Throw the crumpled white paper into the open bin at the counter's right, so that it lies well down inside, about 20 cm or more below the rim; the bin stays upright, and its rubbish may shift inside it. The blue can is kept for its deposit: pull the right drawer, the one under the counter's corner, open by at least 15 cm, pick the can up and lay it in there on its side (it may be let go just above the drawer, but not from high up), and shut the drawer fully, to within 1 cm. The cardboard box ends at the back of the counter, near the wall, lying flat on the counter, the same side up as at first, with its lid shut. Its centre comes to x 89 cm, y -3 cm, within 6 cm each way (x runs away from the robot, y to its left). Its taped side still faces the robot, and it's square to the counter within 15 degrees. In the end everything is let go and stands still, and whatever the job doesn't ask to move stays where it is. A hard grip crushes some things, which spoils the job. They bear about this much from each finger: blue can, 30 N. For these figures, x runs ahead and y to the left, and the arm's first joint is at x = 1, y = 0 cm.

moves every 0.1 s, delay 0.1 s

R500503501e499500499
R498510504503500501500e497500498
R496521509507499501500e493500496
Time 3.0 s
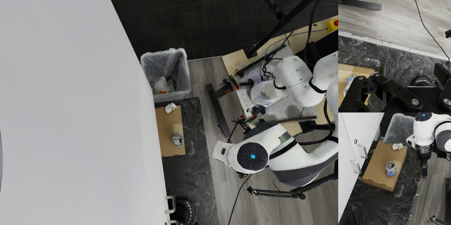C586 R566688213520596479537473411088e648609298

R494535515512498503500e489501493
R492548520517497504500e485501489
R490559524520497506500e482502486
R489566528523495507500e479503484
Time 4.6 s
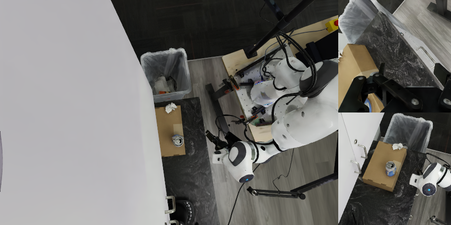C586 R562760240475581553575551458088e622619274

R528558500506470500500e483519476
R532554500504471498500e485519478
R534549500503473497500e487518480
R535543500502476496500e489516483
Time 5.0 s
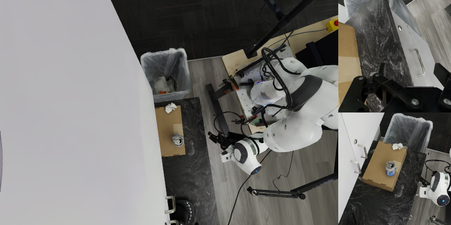C586 R570778240459577549584553488088e616626266

R533537501501480495500e491514486
R529530500500483495500e493511489
R523522501499487496500e495508492
R516514501498491498500e498504496
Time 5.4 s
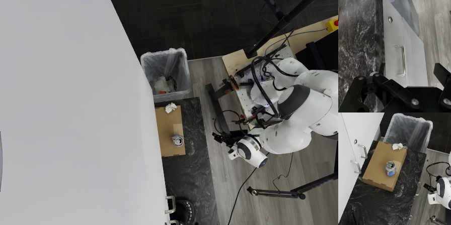C586 R580789240454578542587548507088e613630261

R509507500498495499500e500501499
R505502500498497500500
R502499499
R502498500
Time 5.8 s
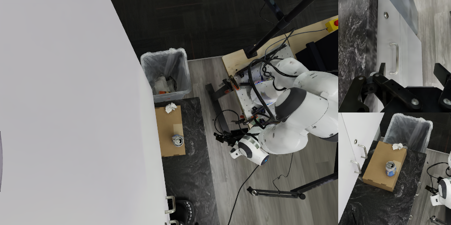C586 R582793240453579540588546512088e612632260

R502498500
R501498500
R501498501
R501497501
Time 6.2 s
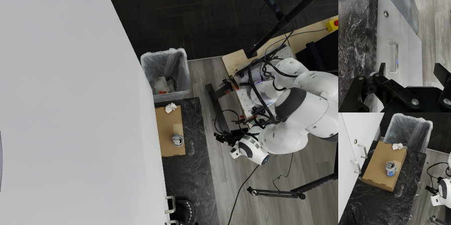C586 R583793240453579538588546512088e612632260

R500497501
R499496501
R499496500
R499497500
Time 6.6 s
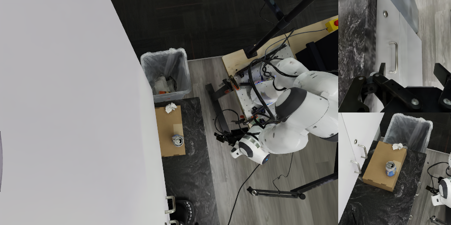C586 R583793240452579538588547512088e612632260

R499498500
hold
hold
hold
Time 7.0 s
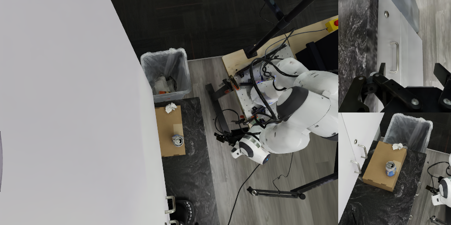C586 R583792240452579537587547512088e612632260

hold
R496513501503502502500
R491525501506504504500
R486539501510506506500
R483551500512508507500
R487549498511507506500
R487553500512508506500
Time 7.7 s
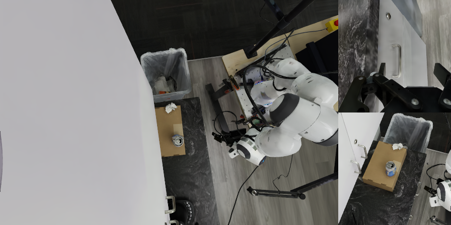C586 R579798241449574544585551512088e609638255

R486554502512509506500
R488545502511508505500
R486547504511508504500
R485548506511508504500
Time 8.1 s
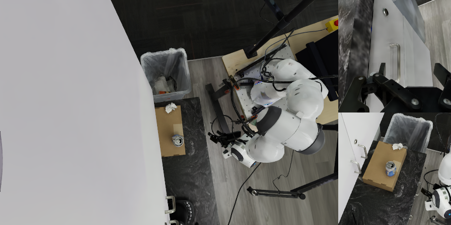C586 R575809241448568552583554512088e605652247

R488539506509507503500
R490537508508506502500
R491535509507505501500
R491533512506504500500
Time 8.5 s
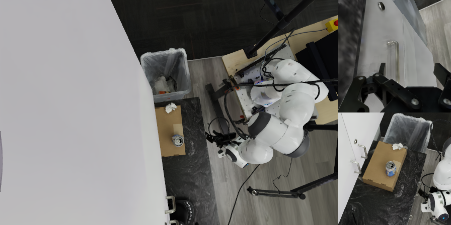C586 R571819242449564557582556511088e602663242

R491533513506503500500
R493531513505502500500
R494530512504501499500
R511523509504501498500
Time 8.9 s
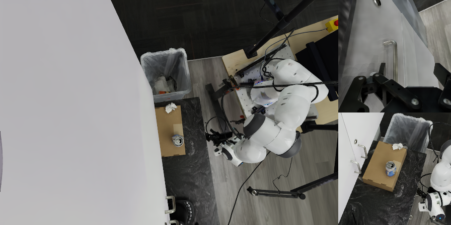C586 R567825245450562560582557510088e600670241

R527517507504501497500
R541513506504501496500
R552509506505501495500
R552508507504502495500
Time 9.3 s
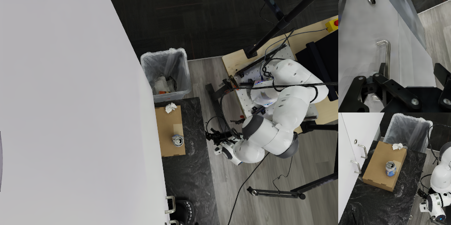C586 R570828246450561561582556512088e601673240

R561507508504503494500
R566507508504504494500
R559507507503504494500
R553507506503503494500
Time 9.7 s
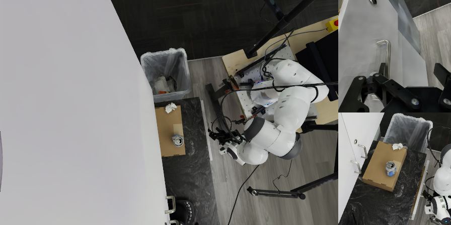C586 R581828248452561563584553513088e603673238

R546507505503503495500
R536494502502503496500
R528482497502503497500
R522461490501502494500
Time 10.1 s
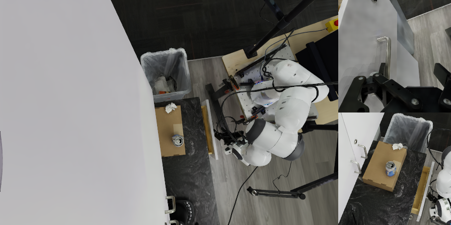C586 R591828247454562563585550513088e605671237

R516442486500502492500
R509427483499500487500
R501418484498498483500
R489426488498498481500
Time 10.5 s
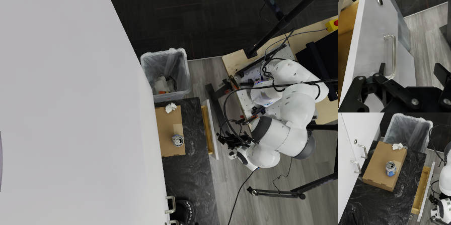C586 R594815239457567560588545512088e606660241

R481437490498498481500
R473461494499499483500
R469482495501500485500
R479496498502501488500
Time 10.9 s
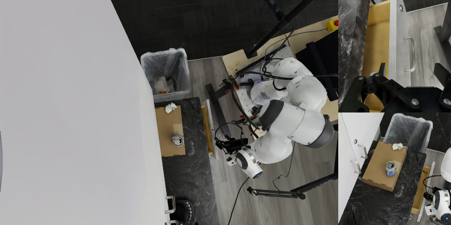C586 R585797234465575557593533513088e605644253

R486515496502501490500
R490529493502502490500
R498544494502502492500
R504556496502502493500
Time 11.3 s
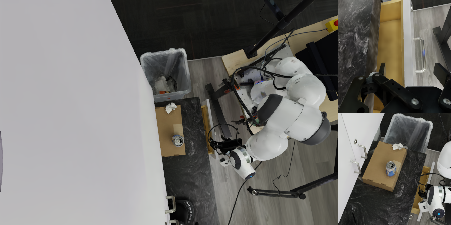C586 R578797233469576557595528514088e602644256

R507549498503501494500
R513541498503500495500
R517532497502500495500
R521522497502500495500
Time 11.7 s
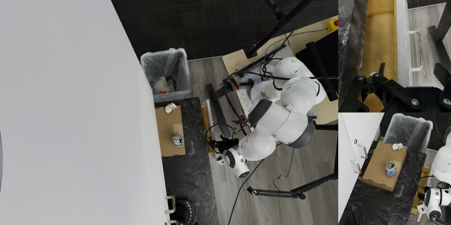C586 R580808233474577558596523513088e598652253

R525515498501500495500
R530509499501500494500
R536506501501501493500
R545502503501502491500
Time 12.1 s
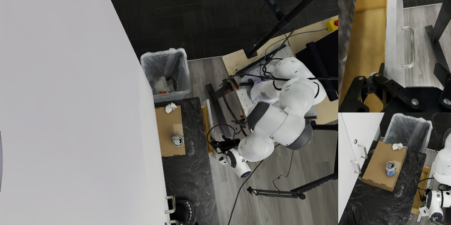C586 R584810233475578558597520514088e598654252

R557500504501502489500
R555500504501502489500
R558498504501502488500
R554498503500502488500
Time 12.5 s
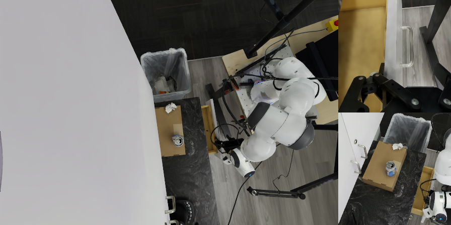C586 R593810233478578558598516515088e598653251

R550497503500502489500
R541497503500502490500
R536496503500502491500
R532496502500503492500
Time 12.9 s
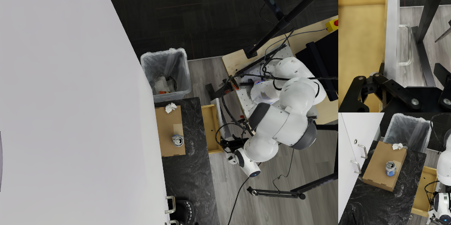C586 R603810234483580558598510515088e599653251

R529496502501503492500
R528496502501502492500
R527496502501502493500
R526496502501502493500
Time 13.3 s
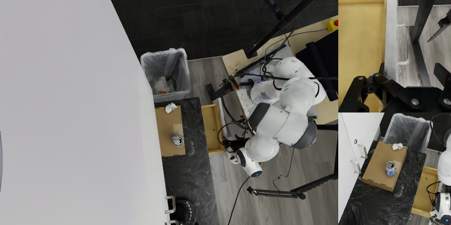C586 R607809234486580558599507515088e599652252

R526496502501502493500
R526495501500502493500
R523496501500502493500
R520496501501502494500
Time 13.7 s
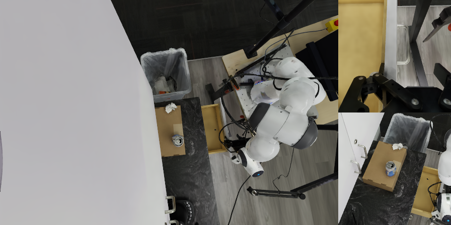C586 R610809234487581558599505515088e599652252

R517496501501502494500
R516496501501501494500
R515496501501501495500
R515496501501501495500
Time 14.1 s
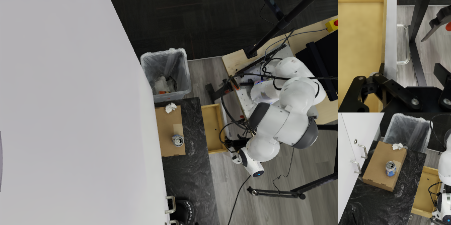C586 R611809234488581558599504514088e599652252

R514497501501501496500
R512497501501501496500
R509498500501501497500
R505498500
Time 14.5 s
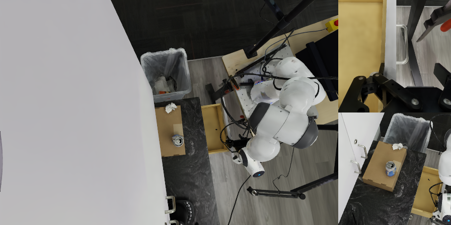C586 R614809235491581558599501514088e599652252

R502499500
hold
hold
hold
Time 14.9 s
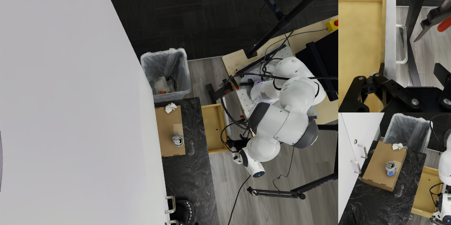C586 R615808234492581558599500513088e599651252

R496487501495502501500
R492474501490504502500
R483459503484508505500
R473448506481512508500
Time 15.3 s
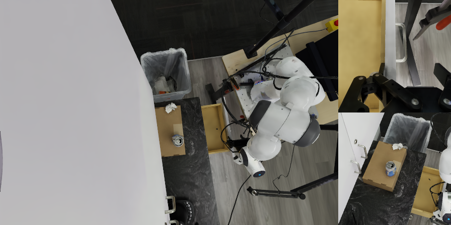C586 R615806233494584554599499511088e599648255

R463447510481517512500
R458449512482519514500
R456455512483521515500
R457459510484522515500
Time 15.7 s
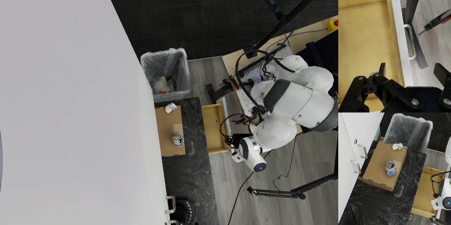C586 R606793234495592539600508496088e605632269

R457462508485523515500
R457464507485523515500
R456464506485523515500
R455465506485523515500
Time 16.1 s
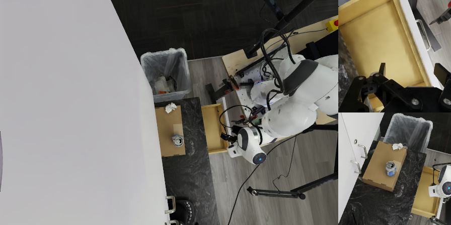C586 R594783236490596526595517472088e614621279

R454465504486523515500
R454465503486524515500
R455466501486524515500
R455466500486523515500
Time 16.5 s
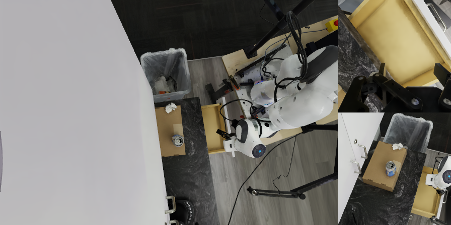C586 R582774237482597516583524449088e623616284

R455467499487523516500
R454468498487522517500
R454469497488522517500
R454469495488522517500
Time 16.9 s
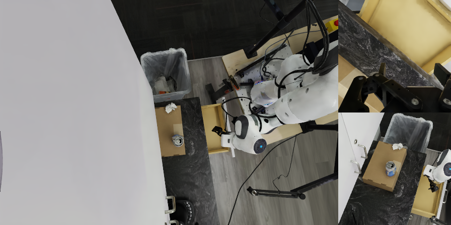C586 R571765237472595509565526428088e629613287

R452470492489522517500
R450470489489522517500
R449471488489523518500
R448471489490523518500
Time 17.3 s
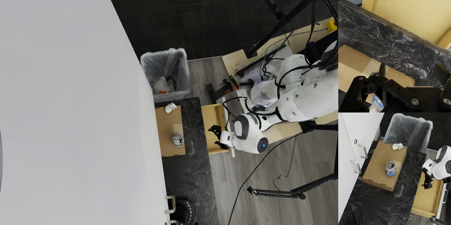C586 R560757236460591506543525413088e633612289

R447471489491523518500
R447471487492523518500
R448472486492523519500
R449473483492523519500
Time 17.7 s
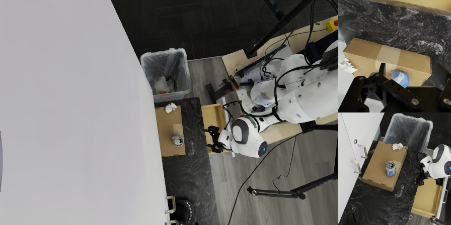C586 R549749234448585510518522404088e633612289

R450475481492523519500
R449477480492523518500
R448478480492522518500
R447479480491522518500
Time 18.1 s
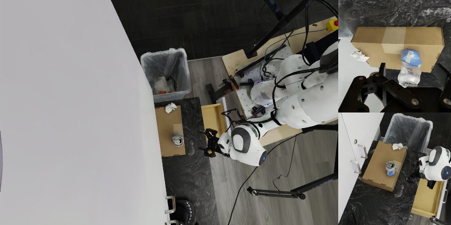C586 R538740231438576517491515402088e632612287

R448480480491522518500
R448481480491522518500
R459488482494515513500
R469496485496509509500
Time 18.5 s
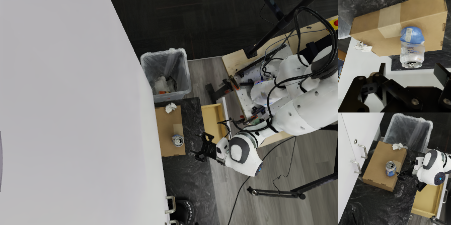C586 R527733228432568526468504405088e627614285

R478501490498504506500
R482502493499502505500
R484501494500501504500
R485500494500501504500
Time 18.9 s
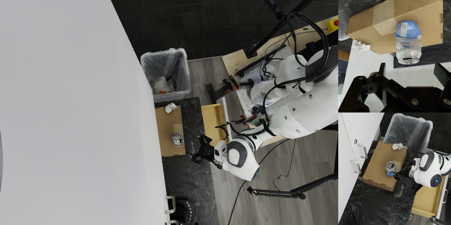C586 R524732226431567528463501407088e624616283

R487501495500500503500
R491502496
R495502498
R498501500
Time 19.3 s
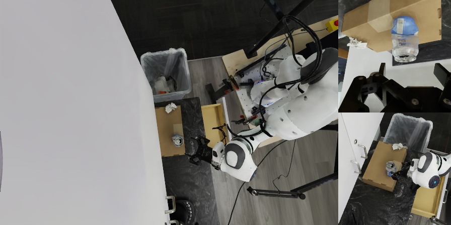C586 R521732225429565528463500407088e621617282

hold
R501498501
R501498501
R501498502
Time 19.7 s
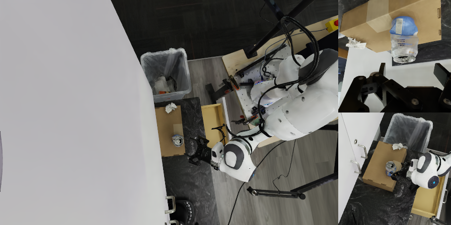C586 R520733225429565528463500407088e621617282

R501498502
R501498502
R501498501
R502498501
R502498501
R502498501
R502499501
R502500501
R502501502
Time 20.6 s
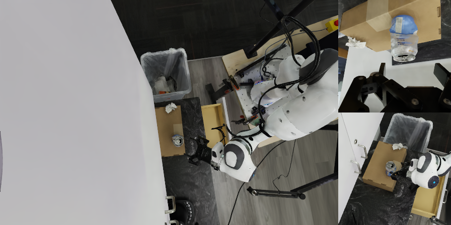C586 R520732225429564528463499407088e621617282

R502501502
R502501501
hold
hold
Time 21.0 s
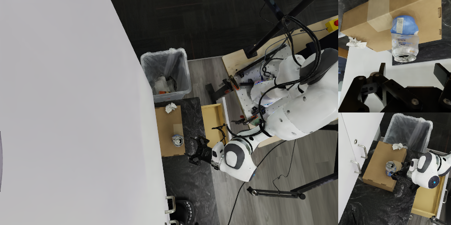C586 R520732225429564528463500407088e621617282

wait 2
R492508503
R483515506
R475523509
R469530509
R465535507
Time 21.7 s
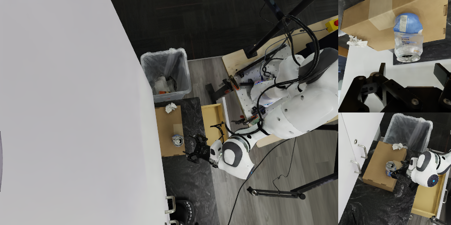C586 R518734228428564529463501407088e619618282

R462536505
R465533502
R468529500
R477521496498501500477
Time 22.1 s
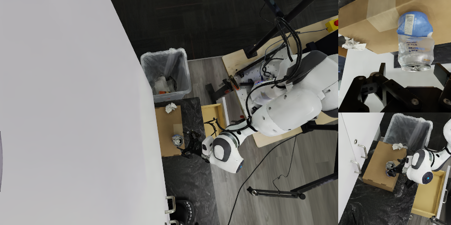C586 R510741232429564529463502407088e613621282

R483514494498501500477
R488509493498501500481
R490507493498500501491
R492507494
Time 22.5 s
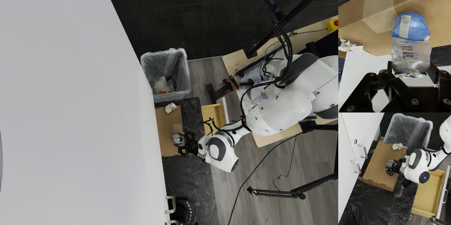C586 R507744233429564529463501407065e609623281

R492507495
R493507496
R495507497
R498507498
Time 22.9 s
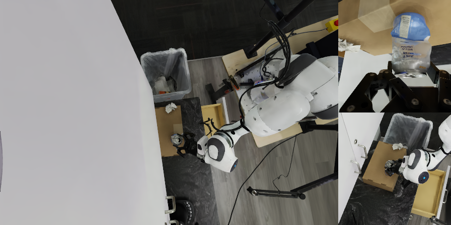C586 R505744232428564528463500407065e608624281

R500506499
R502506500
R509492500
R515478501
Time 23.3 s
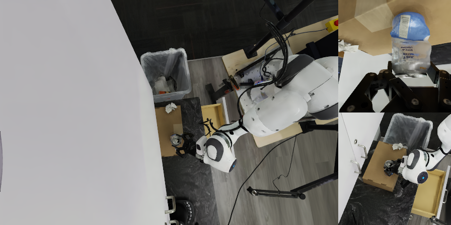C586 R504745231428563528463500407065e607624281

R526466502
R536454506
R534459509
R528468512
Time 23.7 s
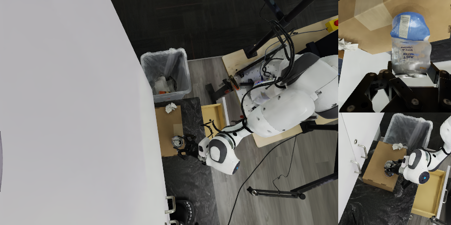C586 R507739229428564527463497407065e611622281

R521480514503500498500
R516489513503500497500
R513492511503500497500
R510492508
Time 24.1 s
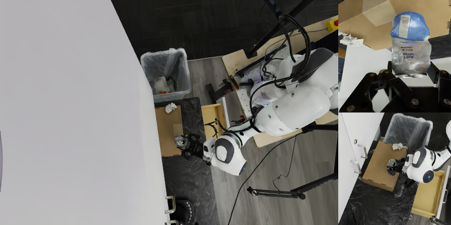C586 R511735230428564528463498407065e616619283

R506492505
R504494502
R501497500
hold
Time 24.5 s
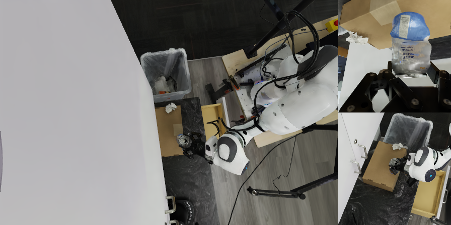C586 R513733232429564529463500407065e619617284

R499502499
R498502499
R498502499
R498502498
R498502498
R498502498
R498502498
R498502498
R498502498
R498501498
R498500498
